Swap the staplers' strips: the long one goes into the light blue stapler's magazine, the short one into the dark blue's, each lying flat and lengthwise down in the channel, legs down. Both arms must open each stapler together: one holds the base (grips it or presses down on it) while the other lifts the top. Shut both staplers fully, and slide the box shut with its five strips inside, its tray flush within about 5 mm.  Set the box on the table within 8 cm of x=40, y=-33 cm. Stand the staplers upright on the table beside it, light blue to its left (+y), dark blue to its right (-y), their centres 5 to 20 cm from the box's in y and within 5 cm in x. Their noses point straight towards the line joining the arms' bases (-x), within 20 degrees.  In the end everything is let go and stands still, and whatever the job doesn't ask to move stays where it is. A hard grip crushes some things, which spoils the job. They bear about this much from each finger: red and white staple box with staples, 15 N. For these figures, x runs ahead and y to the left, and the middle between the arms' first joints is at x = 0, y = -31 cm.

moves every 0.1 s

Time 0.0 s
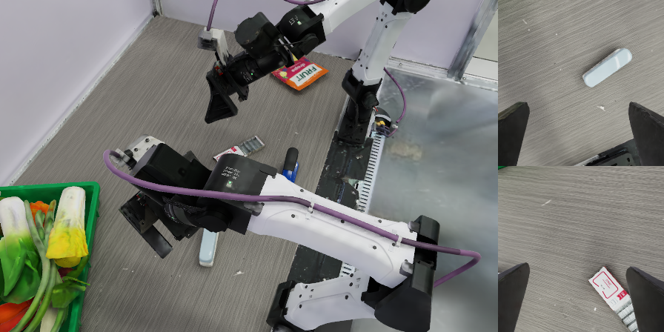C553 R481674419417555493509526596086 L472663343456576548567492574086

R505512504499511491500
R510525508498523483500
R514534513497533476500
R516534515497539474500
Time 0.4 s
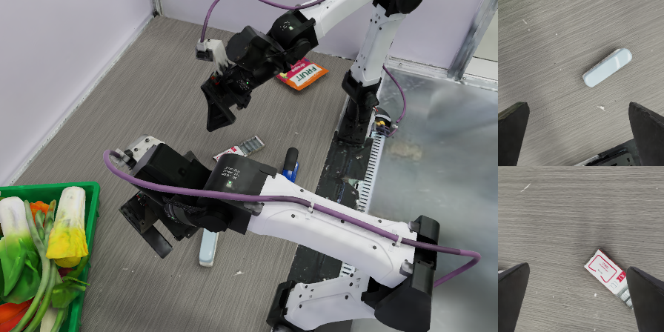C553 R484682420427568505528524593086 L472663343456576548567492574086

R519533521497543473500
R521533523498545473500
R524535523499539477500
R527538525500533481500
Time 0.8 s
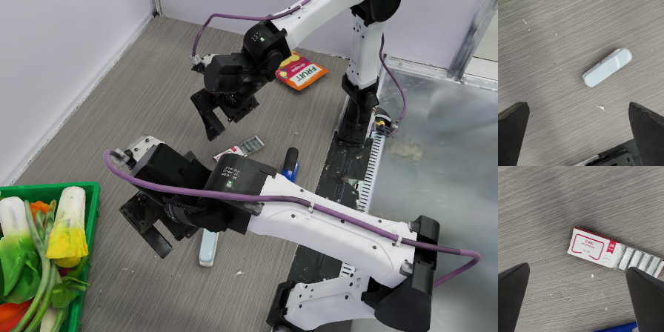C553 R488693422453585523563514576086 L472663343456576548567492574086

R526535525501523488500
R521532524502516495500
R518530520502509497500
R512523514502506500500
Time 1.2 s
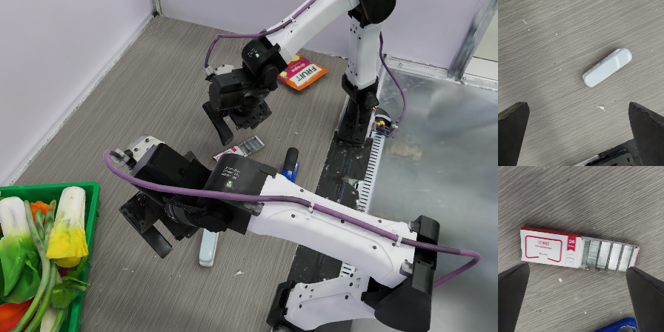C553 R497705427467589531574505567086 L472663343456576548567492574086

R500507508501504504500
R495498505500504505500
R494494505500503505500
R496494506501503504500
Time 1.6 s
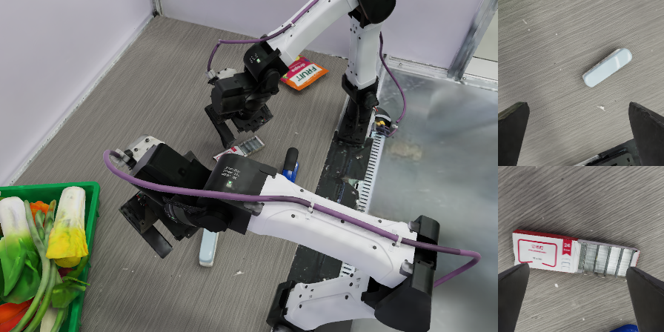C553 R497707427466589530575506566086 L472663343456576548567492574086

R497494506501503503500
R498494507501503503500
R498494507501503503500
R499494506501502502500
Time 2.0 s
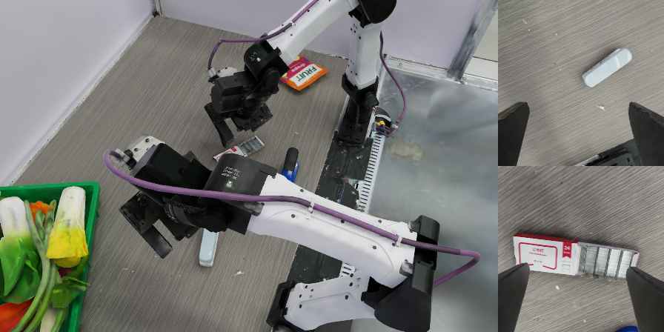C553 R497707428465589530576507565086 L472663343456576548567492574086

R499495504
R499497502
hold
hold
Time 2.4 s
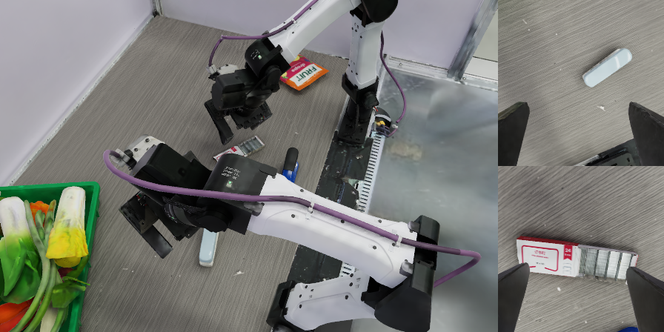C553 R496706429464588531576508564086 L472663343456576548567492574086

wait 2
R505506502501501499500
R509512504501502499500
R513517506501503499500
R514520505500503500500
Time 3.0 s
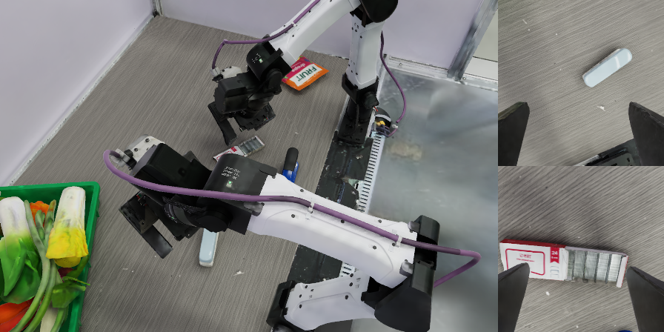C553 R499709431467588534578505563086 L472663343456576548567492574086

R508512502499502502500
R503508500498502503500
R501506498498502504500
R502508499499502503500
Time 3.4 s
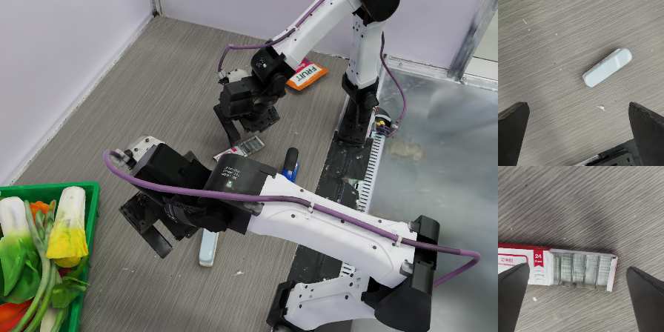C553 R502712432467588534579506561086 L472663343456576548567492574086

R502507499
R500507498
R499508497
R500508497
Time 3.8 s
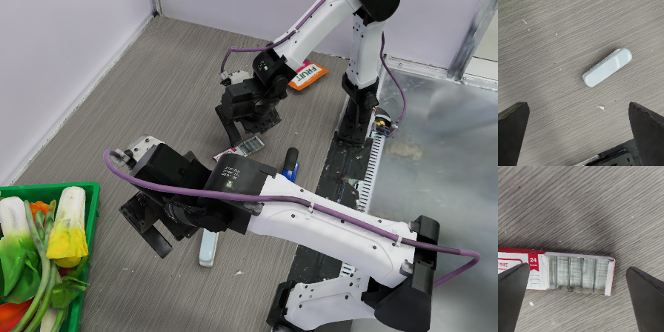C553 R502714432467588535580507560086 L472663343456576548567492574086

R500510498
R499511498
R500510498
R500509497
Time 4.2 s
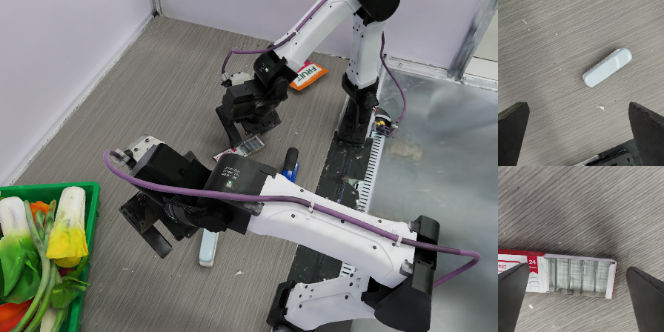C553 R502715432466588534580508559086 L472663343456576548567492574086

R500508497
R501508498
R502508498
R502508498
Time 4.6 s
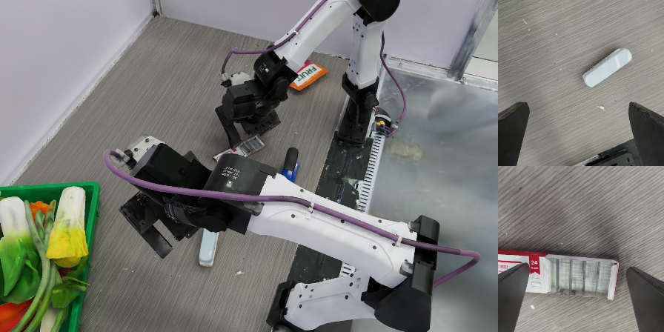C553 R502715432465587534580509559086 L472663343456576548567492574086

R502507499
R501506499
R501504499
R501502499
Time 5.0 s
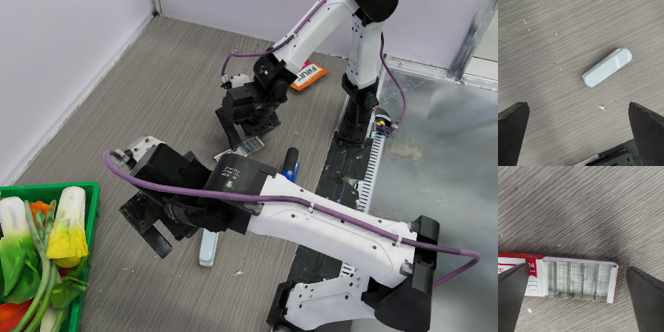C553 R502716432466587534580508559086 L472663343456576548567492574086

R501502499
R501502499
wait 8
R501502499
R501504499
R501504499
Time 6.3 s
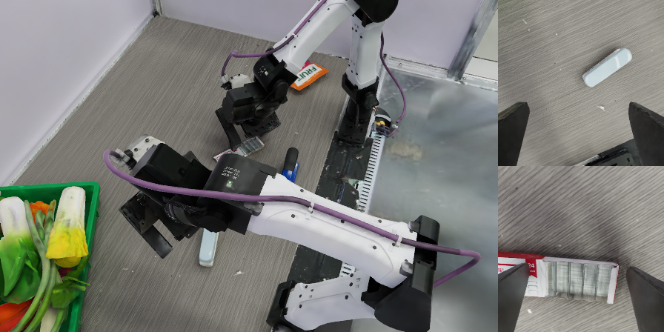C553 R502716432466587535580508560086 L472663343456576548567492574086

R501504499
R502504500
R502504500
R502504500
R502504500
R502504500
R502503500
R502504500
R502504500
R500504498499500499500
R498504497499500500500
R496504495498500501500
R494504494
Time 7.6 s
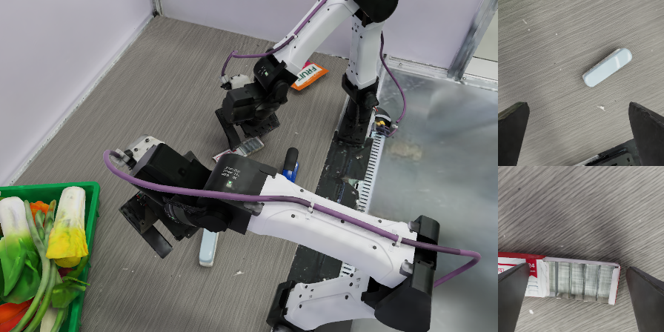C553 R501716432465587535580509560085 L472663343456576548567492574086

R492504493497500502489
R492504492496499502489
R491504491496499503482
R492504492495499503489
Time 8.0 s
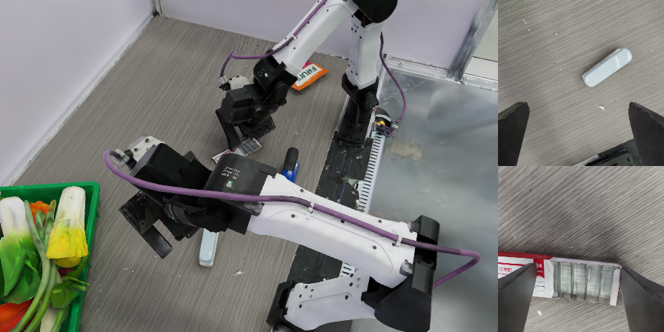C553 R499717431462586534579512560069 L472663343456576548567492574086

R491504491494499504482
R493504491493499505488
R493503491491499507481
R494503491490499508488
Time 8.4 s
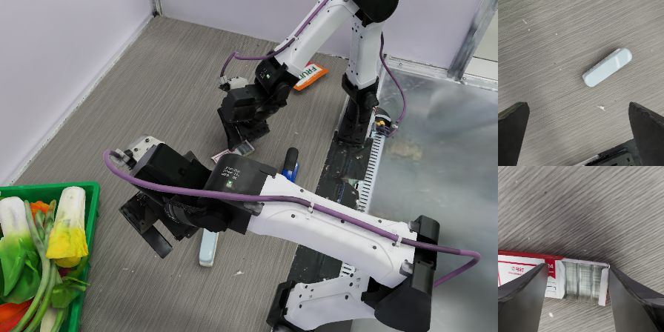C553 R497717430456584531578519559049 L472663343456576548567492574086

R493502490491499506480
R494502490492499504487
R496502491493499501480
R499503493495499500488
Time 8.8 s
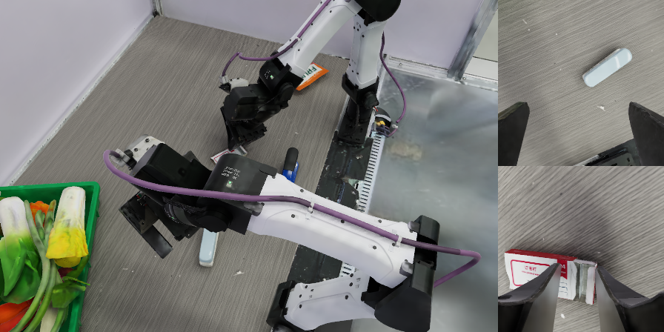C553 R494717428450583527577527558027 L472663343456576548567492574086

R501503495495499499491
R504504497496499497500
R504504497497499497500
R504504497497499497500
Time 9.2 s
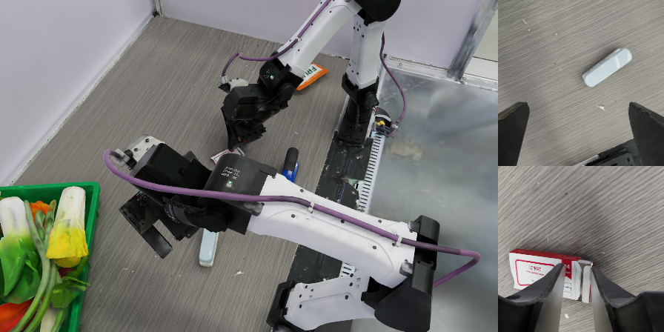C553 R494717428450582527577528558023 L472663343456576548567492574086

R504503496497499497488
R504503497497499497488
R505504497497499497491
R507505499498499496500
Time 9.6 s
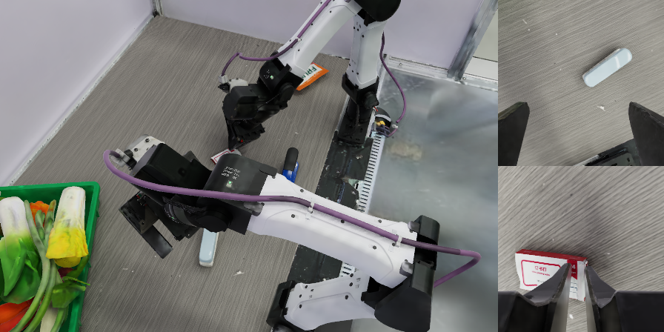C553 R493716427449582526576530557013 L472663343456576548567492574086

R507505499498499495500
R507505499498499495500
R507505499498499496500
R506504498498498496500
R506504498498498496500
R506504498498498496500
R506504498498498496500
R504496497498498499500
R502487496497499502500
R500479496496499504500
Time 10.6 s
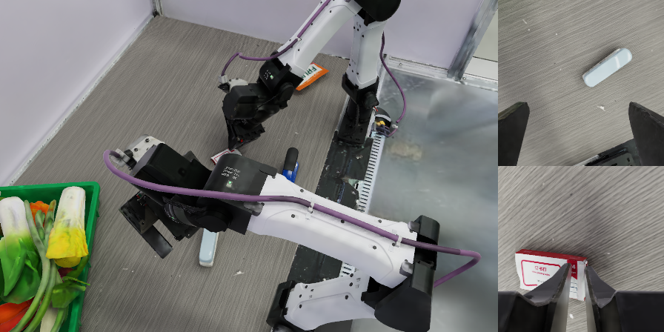C553 R493716427449582525576530557012 L472663343456576548567492574086

R498472496495499506500
R497473498497499506500
R493474499498500508500
R492478500499500508500
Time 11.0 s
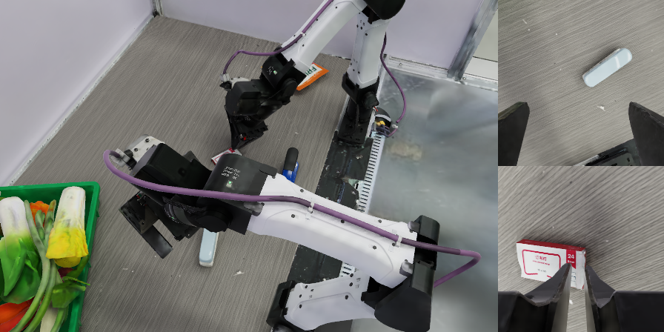C553 R495715426450584521576531557012 L472663343456576548567492574086

R491480501499501507500
R489481499502501502500
R486481497504501497500
R484482495506500493500
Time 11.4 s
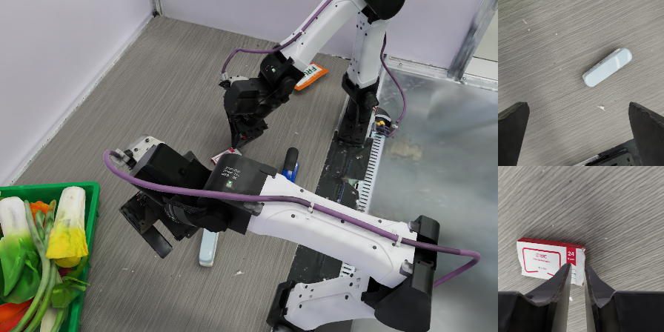C553 R495713426452585522576529558012 L472663343456576548567492574086

R484488495508500489500
R491496498510500485518
R495498499510500484518
R496496498510500484532
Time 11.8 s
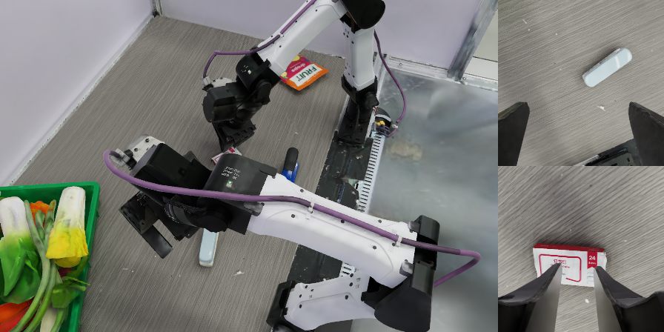C553 R490712423464589528580513559032 L472663343456576548567492574086

R497495498510499484520
R499494499508499488540
R501494501506500493538
R504493503504500497530
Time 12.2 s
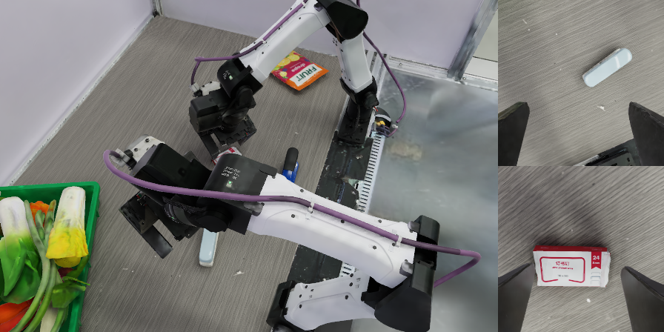C553 R489713423475591533580500560081 L472663343456576548567492574086

R500492502503500499509
R496491499
R494491499
R493492498501500503500
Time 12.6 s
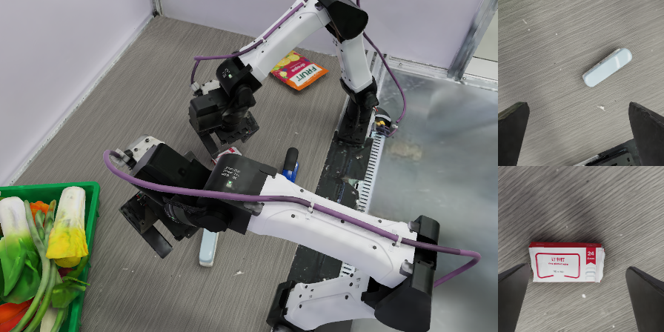C553 R490711422476591534580498560085 L472663343456576548567492574086

R496496501
R497498502
R498499503
R498499502
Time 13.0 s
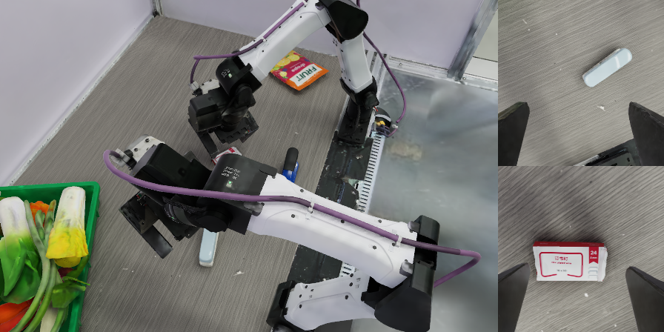C553 R489711422476591534580499560085 L472663343456576548567492574086

R498499502
hold
hold
hold
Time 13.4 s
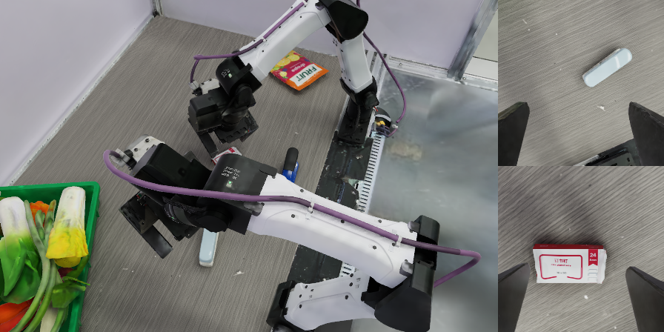C553 R489711423475590535580498560085 L472663343456576548567492574086

hold
R496502496499499503500
R492503492498498505500
R493507491498498505500
R495510493498498503500
R499514497500499500500
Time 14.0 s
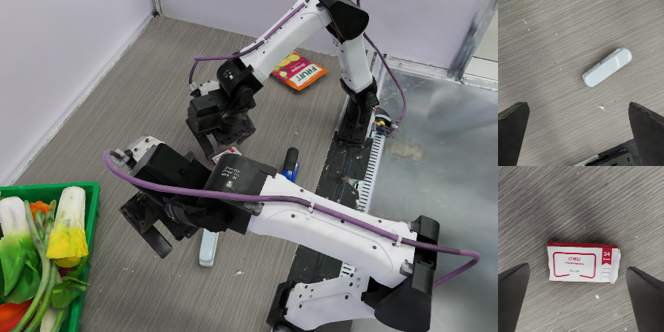C553 R487711421471590533579503561085 L472663343456576548567492574086

R503517500
R505518502501499496500
R506518502501499496500
R507517502501499496500
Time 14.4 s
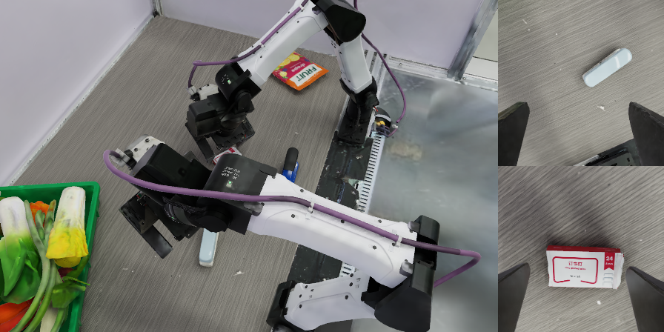C553 R487713420472590534579502561085 L472663343456576548567492574086

R507517502501499496500
R507515502501499496500
R507513502501499497500
R506511502
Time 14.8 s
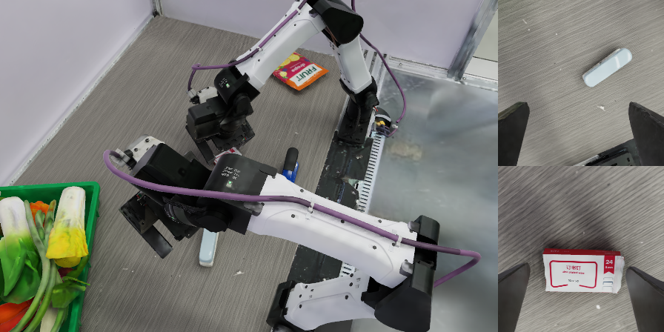C553 R487715421473590535579500561085 L472663343456576548567492574086

R506509502
R506509502
R506509502
R505508501
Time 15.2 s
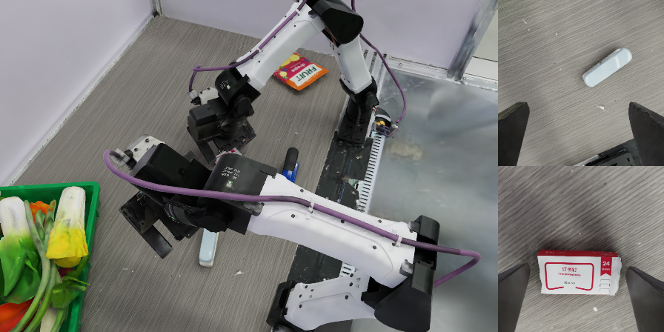C553 R488717421474590535579499561085 L472663343456576548567492574086

R503505500
R501503499
hold
hold
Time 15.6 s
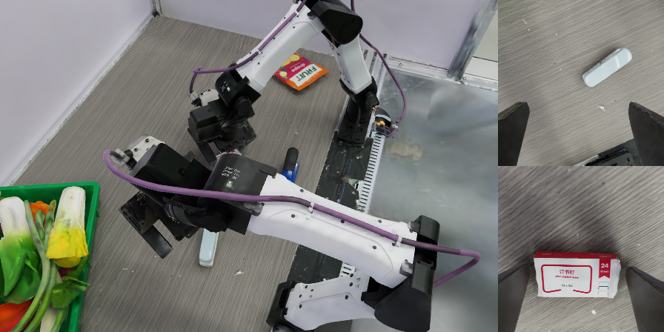C553 R488717421474590535579499561085 L472663343456576548567492574086

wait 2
R501500500500500499495
R501500500500500499495
R501500500500500499494
R500499500499500500494
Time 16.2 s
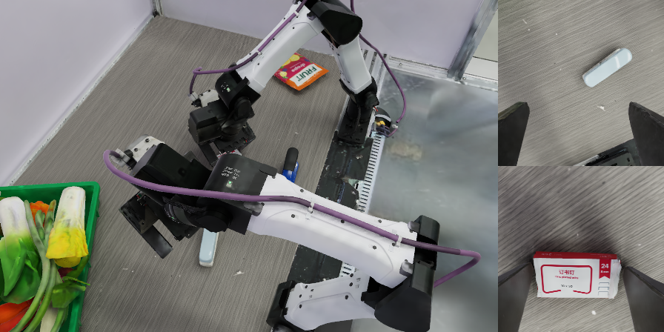C553 R488718421474590535579499561079 L472663343456576548567492574086

R500499499499500500495
R500499499499500500494
R500499499499500500494
R500499499499500500494
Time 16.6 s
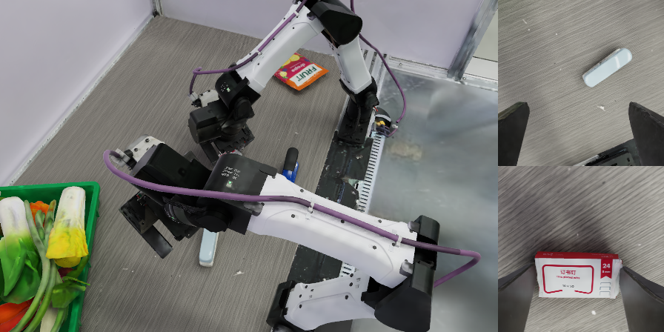C553 R488718421474590535579499561071 L472663343456576548567492574086

R500499500499500500494
R500499500499500500494
R500499500499500500495
R500499500499500500495
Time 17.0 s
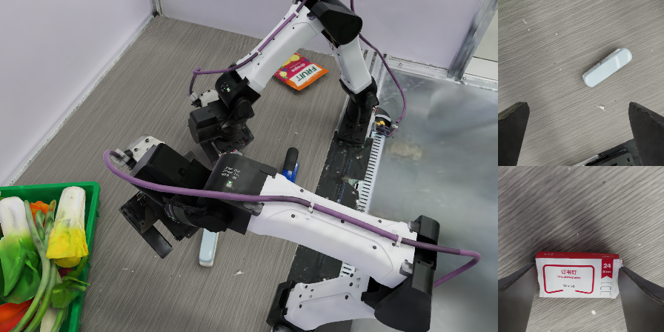C553 R488718421474590535579499561069 L472663343456576548567492574086

R500489500500500500507
R499480499
R481477495499499500500
R462475492499497501500
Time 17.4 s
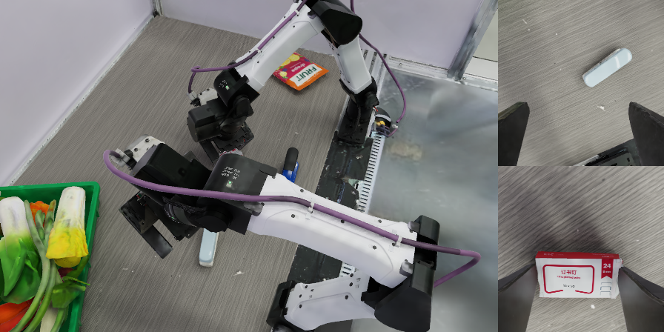C553 R487715420475591534578499562069 L472663343456576548567492574086

R449482490500496502500
R451497494502496499500
R474511502503498496500
R489515505503499496500
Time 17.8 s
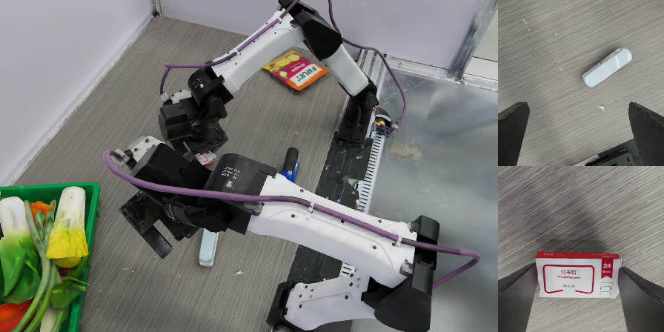C553 R472714416472590532576501565069 L472663343456576548567492574086

R500511506502500497500
R499507504
R498509504
R499511505
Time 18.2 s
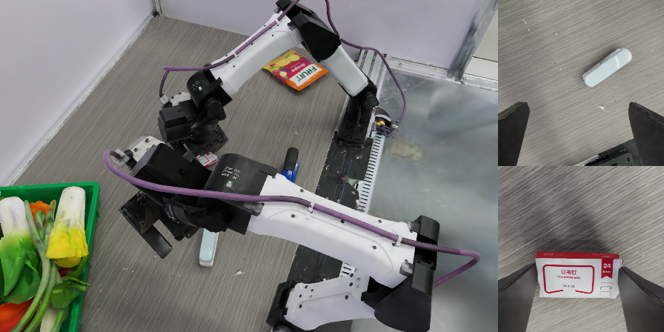C553 R473715416473591532576500565069 L472663343456576548567492574086

R499511505
R499509505
R498506504
R498505504
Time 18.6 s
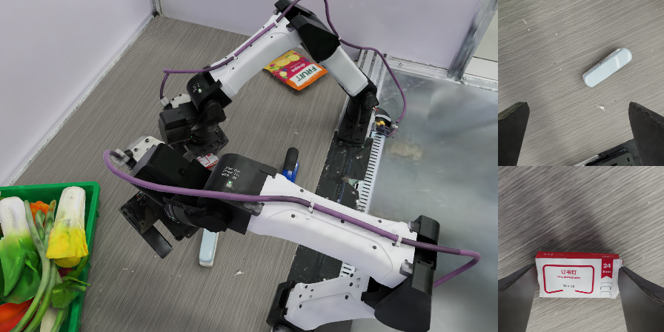C553 R473716416473591532576499566069 L472663343456576548567492574086

R498505504
R498505504
R498505504
R498504504
R499501503
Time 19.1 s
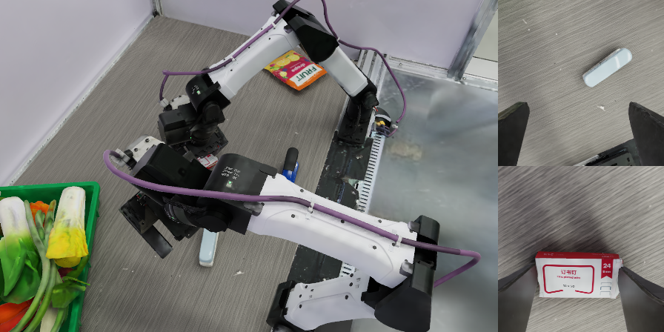C553 R473718417474591533576498565069 L472663343456576548567492574086

R499499502
hold
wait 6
R500499501501500501516 L492522498492509498500
R500499501500500501516 L483544496484517496500
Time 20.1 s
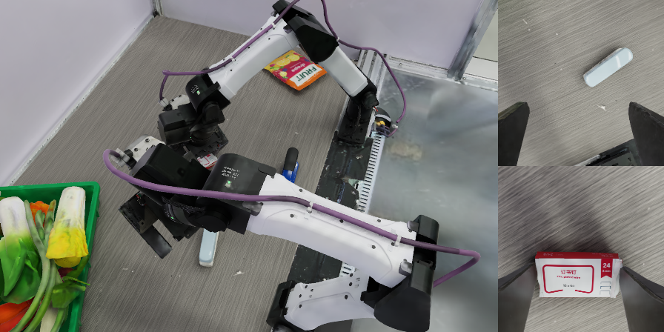C553 R472718417474591533576498565072 L472664343456576548568493573086

R503480497500500501513 L479555496484516496500
R505460492 L479555496489513498500
R506448486500495502500 L482538496495507503500
R505438481499491503500 L482519497499504507500
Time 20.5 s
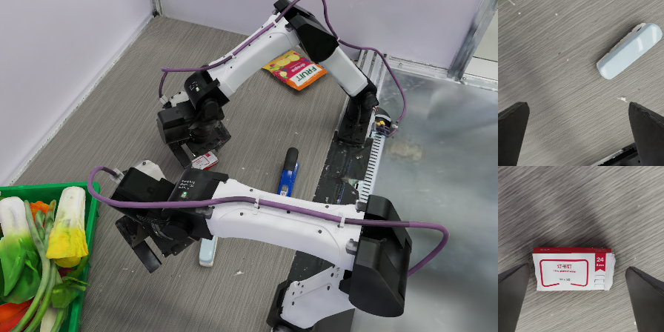C553 R473714417475590535576496565085 L469682342470586542576495565086

R505446470498476505500 L484507500500503507500
R507456462498463504500 L488503501500503505500
R506469458497453504495 L492502500500502504500
R505479454497448503495 L494502500
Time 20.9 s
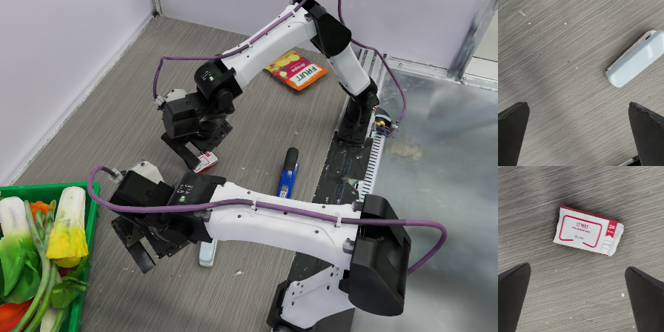C553 R475705410465590526553496585082 L466683342467584543577498563086

R502485451495446503494 L496503499
R500484447494444504500 L497503499
R499481444493443505494 L498503499
R499478443492442506500 L498501500
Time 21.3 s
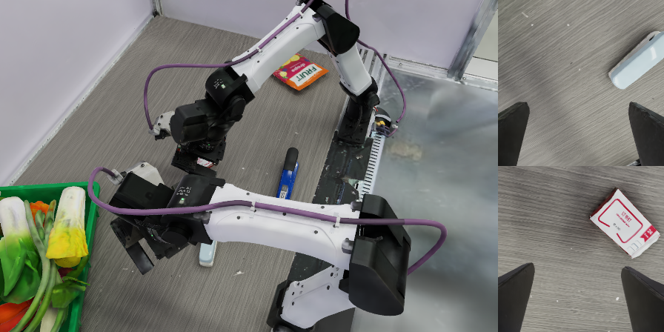C553 R476706400459591507508496600076 L465684342466584543578499563086

R500476442491442506494
R502476442491441506500
R503476442491441506500
R504476441491441506500
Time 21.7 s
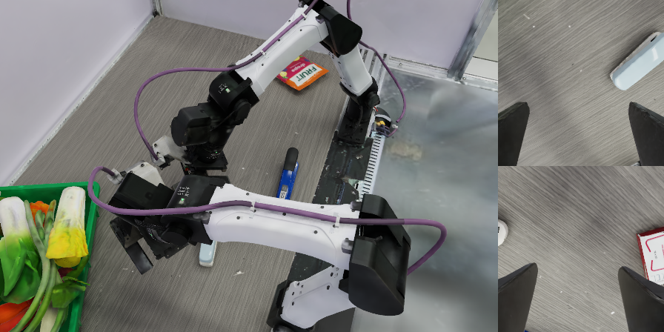C553 R477705390462591484459499591072 L465684342466584543578500563086

R503476438491441506495
R500478448491455506495
R501487462493469503500
R506495477495482500500
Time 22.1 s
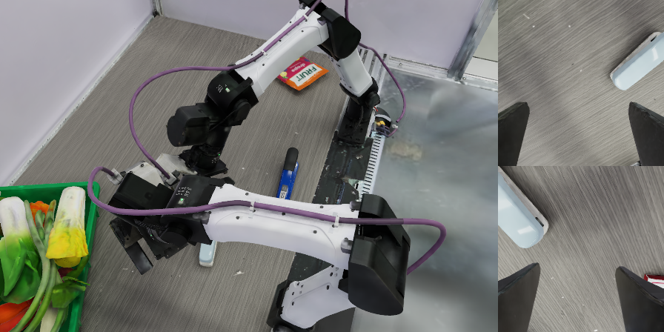C553 R476701381467589468429499571067 L465684342466584543578500563086

R504494482495489499500
R503492482494492500500
R502491482493493500500
R502492484494494500500
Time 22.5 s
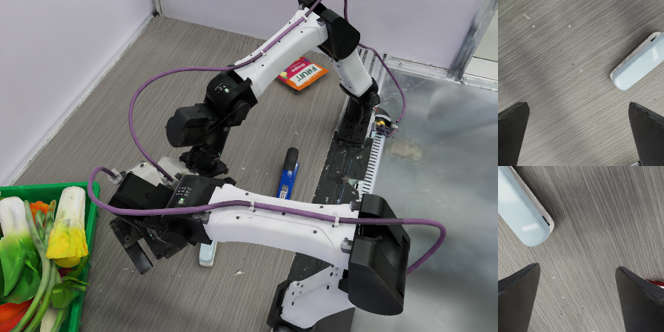C553 R476701379470589465425501566067 L465684342466584543578500563086

R501494487495496500500
R501496491497498500500
R500499495
hold
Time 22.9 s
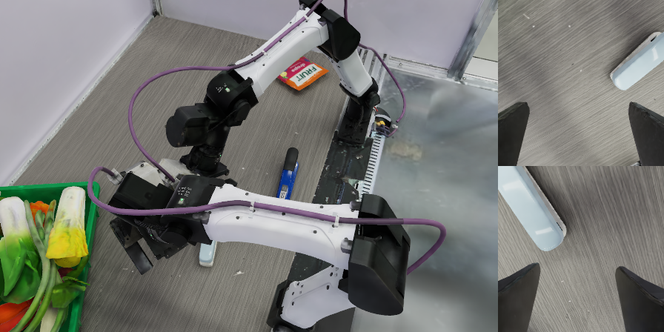C553 R477699376471587461423503564067 L465684342466584543578500563086

hold
hold
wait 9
R501499490500488501495 L496499472501488499500
R504498479499475502495 L491498444501476499500
